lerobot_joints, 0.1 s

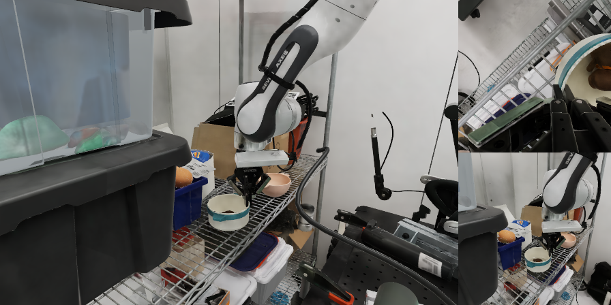R joints -4 38 1 -113 0 151 35, 603 -28 64, -1 2 -100, 63 78 1, 5. Camera 185 579 453, 60 -74 -30, -78 -63 0
{"j1.pos": -3.7, "j2.pos": 37.6, "j3.pos": 0.7, "j4.pos": -113.3, "j5.pos": -0.1, "j6.pos": 150.8, "j7.pos": 34.8, "grip.pos": 5}

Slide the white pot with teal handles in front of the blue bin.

{"j1.pos": -2.7, "j2.pos": 36.4, "j3.pos": 3.4, "j4.pos": -113.3, "j5.pos": -5.2, "j6.pos": 149.7, "j7.pos": 24.3, "grip.pos": 0}
